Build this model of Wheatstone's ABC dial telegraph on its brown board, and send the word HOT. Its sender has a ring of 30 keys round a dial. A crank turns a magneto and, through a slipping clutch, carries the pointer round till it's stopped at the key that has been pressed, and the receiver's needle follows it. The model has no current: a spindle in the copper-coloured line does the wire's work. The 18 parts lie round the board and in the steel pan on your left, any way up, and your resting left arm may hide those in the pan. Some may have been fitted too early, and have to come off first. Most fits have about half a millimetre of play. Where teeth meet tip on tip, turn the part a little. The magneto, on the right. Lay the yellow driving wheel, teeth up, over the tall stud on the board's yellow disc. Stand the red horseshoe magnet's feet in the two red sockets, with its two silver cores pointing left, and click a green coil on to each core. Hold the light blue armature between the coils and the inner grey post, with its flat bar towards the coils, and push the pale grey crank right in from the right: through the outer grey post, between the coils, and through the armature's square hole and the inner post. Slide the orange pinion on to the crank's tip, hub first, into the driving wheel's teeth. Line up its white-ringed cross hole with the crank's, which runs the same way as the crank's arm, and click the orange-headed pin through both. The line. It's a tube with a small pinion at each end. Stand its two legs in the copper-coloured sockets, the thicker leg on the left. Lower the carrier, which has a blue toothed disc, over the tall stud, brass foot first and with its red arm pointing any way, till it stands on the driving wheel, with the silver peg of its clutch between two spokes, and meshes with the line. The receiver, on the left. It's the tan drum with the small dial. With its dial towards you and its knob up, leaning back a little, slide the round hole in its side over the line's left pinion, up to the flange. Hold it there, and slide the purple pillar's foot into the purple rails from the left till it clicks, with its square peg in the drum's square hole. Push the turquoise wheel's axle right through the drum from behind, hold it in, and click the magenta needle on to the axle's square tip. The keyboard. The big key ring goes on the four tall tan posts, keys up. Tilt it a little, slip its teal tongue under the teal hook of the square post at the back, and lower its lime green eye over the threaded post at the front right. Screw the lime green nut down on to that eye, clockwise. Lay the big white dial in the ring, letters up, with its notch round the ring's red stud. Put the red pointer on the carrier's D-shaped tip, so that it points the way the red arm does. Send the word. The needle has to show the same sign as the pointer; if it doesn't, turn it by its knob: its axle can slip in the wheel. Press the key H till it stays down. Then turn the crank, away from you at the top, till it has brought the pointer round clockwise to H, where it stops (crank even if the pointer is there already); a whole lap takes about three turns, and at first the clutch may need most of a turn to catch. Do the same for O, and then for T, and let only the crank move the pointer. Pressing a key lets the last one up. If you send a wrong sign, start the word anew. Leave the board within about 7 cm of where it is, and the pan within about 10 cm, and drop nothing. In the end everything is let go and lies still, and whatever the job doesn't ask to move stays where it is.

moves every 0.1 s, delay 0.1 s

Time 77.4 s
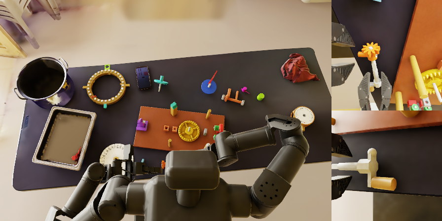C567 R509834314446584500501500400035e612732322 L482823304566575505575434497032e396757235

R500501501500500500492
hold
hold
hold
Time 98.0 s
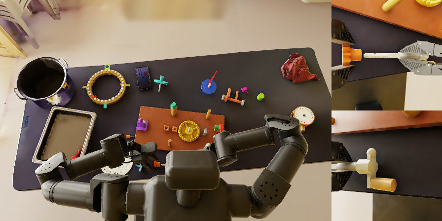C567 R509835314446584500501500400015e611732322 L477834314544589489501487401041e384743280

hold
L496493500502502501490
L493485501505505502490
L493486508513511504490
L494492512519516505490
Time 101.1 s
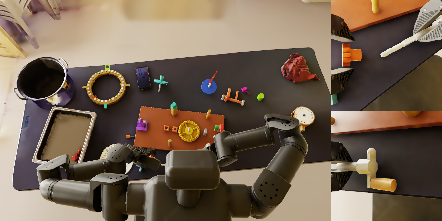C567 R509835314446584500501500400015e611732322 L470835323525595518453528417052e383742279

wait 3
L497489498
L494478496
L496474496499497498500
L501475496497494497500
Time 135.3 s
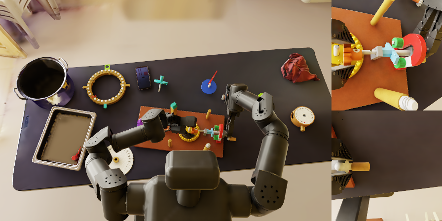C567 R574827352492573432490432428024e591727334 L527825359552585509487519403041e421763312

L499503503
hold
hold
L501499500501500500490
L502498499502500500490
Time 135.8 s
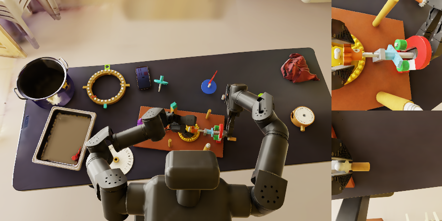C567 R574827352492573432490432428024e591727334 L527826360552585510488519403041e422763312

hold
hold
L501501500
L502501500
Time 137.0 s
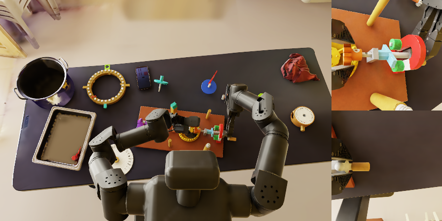C567 R574827352492573432490432428024e591727334 L531827360552585511488520403041e425764313

L506499499
L507499499
L507499499
L507499499
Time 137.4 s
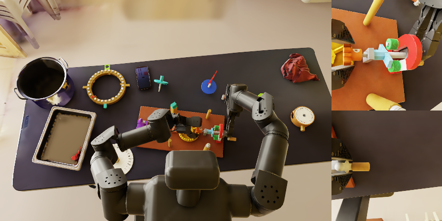C567 R574827352493573432490432428024e591727334 L534827359552585511488520403041e427765314

L507499499
L507499499
L505498499
L504498499
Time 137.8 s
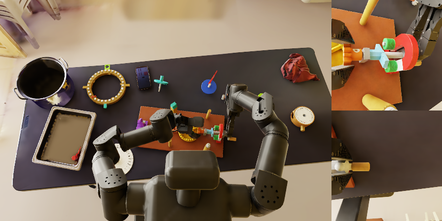C567 R574827352493573432490432428024e591727334 L536827359552585511488520403041e429765314

L503498499
L503498499
L503498499
L502498499
L502498499
L502498499
L502498499
L502498499
L501499499
L500500500
L500500500500500500514
L500500500500500500511
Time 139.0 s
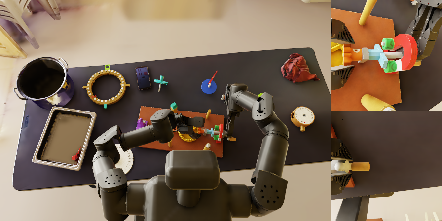C567 R574827352493573432490432428024e591727334 L536826359552585511488520403041e429765315

L500500500500500500509
L496503502
L495504502
L496504502
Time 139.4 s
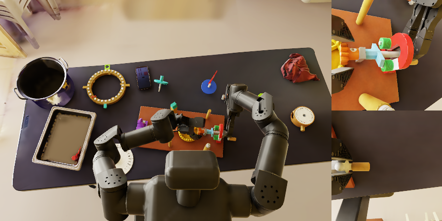C567 R574827352493573432490432427024e591727334 L537825358552584511487520403050e429765315

L497503502
L492492500
L487481498
L482470498500500501500
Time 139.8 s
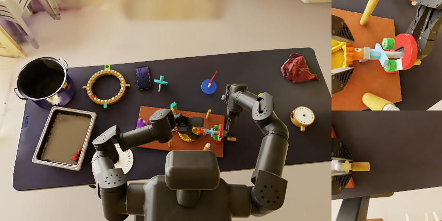C567 R574827352493573432490432427024e591727334 L534824358551585511488520403050e427764315

L479464497500500502500
L458462499499498506495
L438464499497497510495
L432474502498497510500
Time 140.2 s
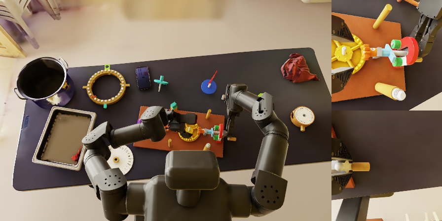C567 R574827352493573432490432427024e591727334 L519811356545589509489515402048e418757315

L436484501498497509500
L435493499497497509500
L435496500498497509500
L434501499498497509500
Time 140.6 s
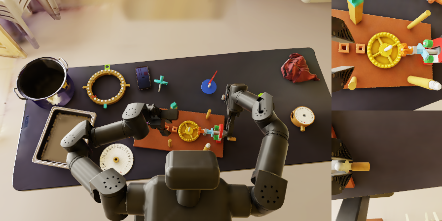C567 R574827352493573432490432427024e591727334 L491806356532595507492510401046e402745311

L434503499498497509500
L434506499498497509500
L435508499497497509500
L435514499497497510500
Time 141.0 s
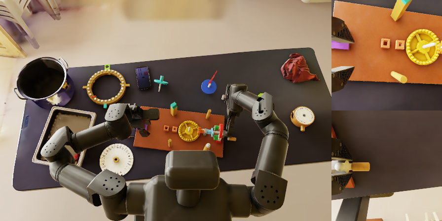C567 R574827352493573432490432427024e591727334 L464807355519598504495505400046e390736301

L435518500498497510500e484493475
L441525498497496510500e489499479
L447532497497496509500
L468529496498498506500
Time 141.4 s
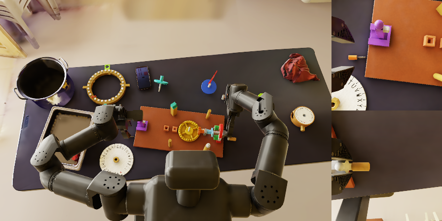C567 R574827352493573432490432427024e591727334 L439815355505600502499502400046e384733292

L483525497498498504500
L496514498
L499505498
hold
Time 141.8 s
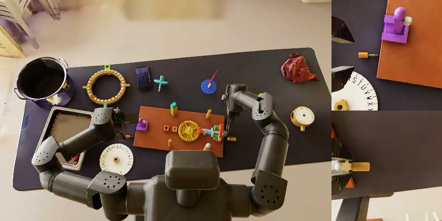C567 R574827352493573432490432427024e591727334 L432823353500600500501500400046e384734291

hold
hold
L501500500
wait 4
L500511500
L500522500
L499527498
L499526498
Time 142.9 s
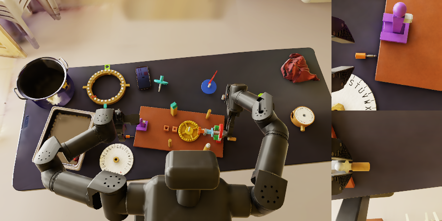C567 R574827352493573432490432427024e591727334 L432828354500600500501500400046e385736292

L500522498
L500518498
L500510499500500500478
L499504499500500500478
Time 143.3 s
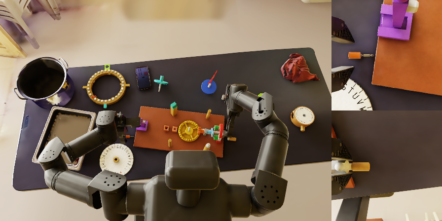C567 R574827352493573432490432427024e591727334 L432836354500600500501500400043e387739293

L499501500500500500484
L499500500500500500494
hold
hold
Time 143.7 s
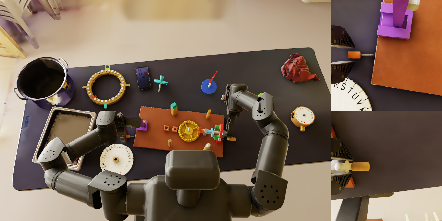C567 R574827352493573432490432427024e591727334 L432837353500600500501500400025e387740293

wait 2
L500500500500500500475
L500500500500500500475
L500500500500500500484
L500500500500500500489
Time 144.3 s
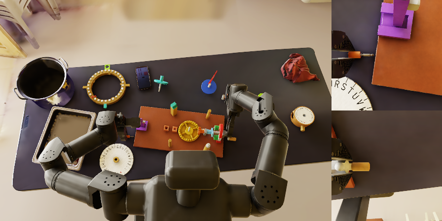C567 R574827352493573432490432427024e591727334 L432837353500600500501500400012e386739293

L500500500500500500489
L500500500500500500489
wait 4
L500489500
L500477500
L506460504502505499490
L511449505504509498490
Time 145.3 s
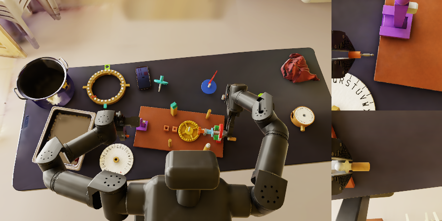C567 R574827352493573432490432427024e591727334 L432831353500600500500500400012e385737292

L525447510508516496490
L538450512511522494490
L549457513512525495490
L553463514512525496490
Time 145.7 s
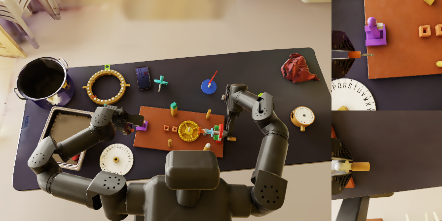C567 R574827352493573432490432427024e591727334 L444811357507599510475512404012e383732291

L559470513512525496490
L559473514514525497490e516516521
L562478513514525498490e520519524
L563483511514524498490
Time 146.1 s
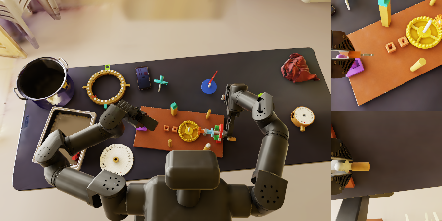C567 R574827352493573432490432427024e591727334 L468799363517595525443530424012e388735299

L562486512515524500490
L562488512516524501490
L562492512516523502490
L561495511517522502490e536514526
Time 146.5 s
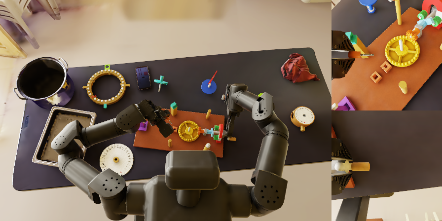C567 R574827352493573432490432427024e591727334 L494794369528588538421543457012e399740311

L561499510518522503490e538515524
L561503508517521504490
L559508507518520505490
L556511507519520506490
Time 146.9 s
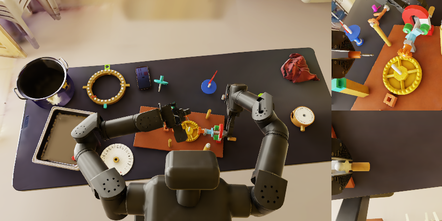C567 R574827352493573432490432427024e591727334 L519793374537578550411545497012e414745321

L550522501519519507490
L546528500520518507490
L530537491515514507490
L515540487511509505490e513521492
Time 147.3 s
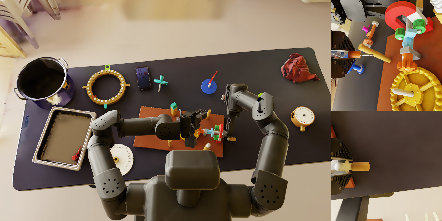C567 R574827352493573432490432427024e591727334 L540802376545566560411532532012e428748327

L504532485505504503490e504520489
L500523483
L500508492
L500503496
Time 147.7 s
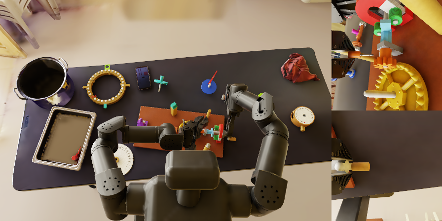C567 R574827352493573432490432427024e591727334 L542813371546563562412526539012e431754324

hold
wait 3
L499501500499500500490
L498502499497499499490
L498501499
